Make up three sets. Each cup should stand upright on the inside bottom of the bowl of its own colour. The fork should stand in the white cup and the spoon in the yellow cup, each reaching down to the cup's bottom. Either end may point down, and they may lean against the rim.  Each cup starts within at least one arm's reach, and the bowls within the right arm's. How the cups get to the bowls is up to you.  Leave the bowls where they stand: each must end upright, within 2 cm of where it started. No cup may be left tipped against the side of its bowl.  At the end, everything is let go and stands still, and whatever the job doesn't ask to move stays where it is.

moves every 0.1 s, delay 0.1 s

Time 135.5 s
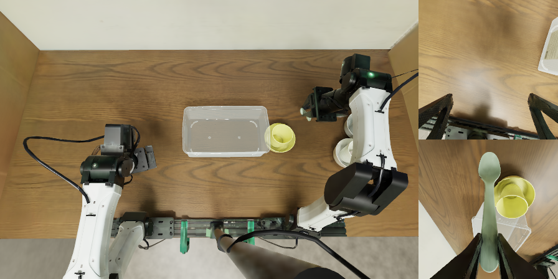C571 R577676330464591522497522403020 L445687294492595532597500524092

R467465472500522538490
R472474477500518532490
R477477482501515527490
R486478493504510517490
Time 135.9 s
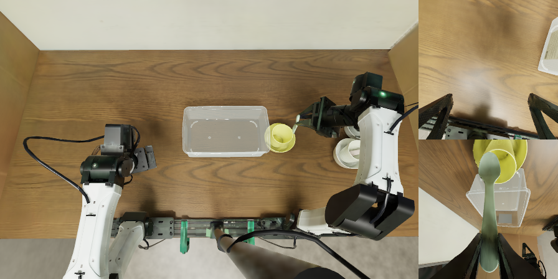C571 R568672320441577526472510405020 L445687294492595532597500524092

R492479499505506510490
R496481503506503505490
R498483503506502503490
R499483503506502502490
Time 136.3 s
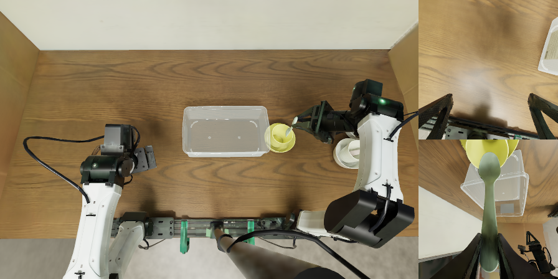C571 R566671319437573528467507406020 L445687294492595532597500524092

R500484502506501502490
R500486502506501501490
R501490502504500500490
R501493502
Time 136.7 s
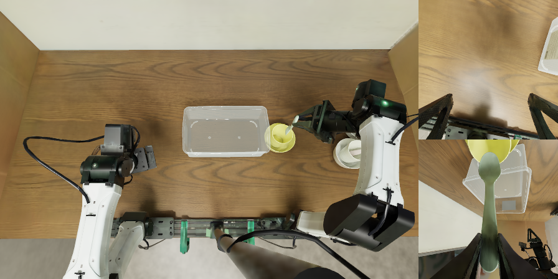C571 R566668319436570531466510407020 L445687294492595532597500524092

R501496502
R501496502
R501497502
R501498501
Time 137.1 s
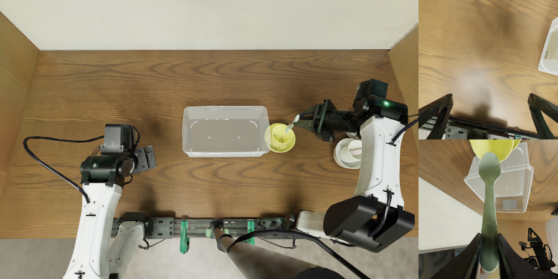C571 R566667320436570532466511407020 L445687294492595532597500524092

hold
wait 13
R499510499
R499519499
R498531497
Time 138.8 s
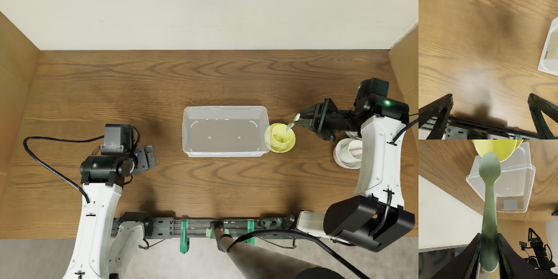C571 R566667321436570533466513407020 L445687294492595532597500524092

R497538494
R497540493
R497539493
R497540493
